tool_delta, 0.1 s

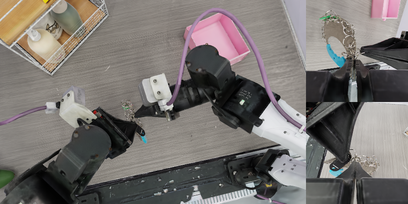R -35 520 68, -92 28 -28, -30 -1 96, 2. L -57 523 40, 29 70 65, 70 -62 36, 4. Camera 764, 0 98 18, 100 0 0

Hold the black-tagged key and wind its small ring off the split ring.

R517521487490512492498 L487470500510495502496
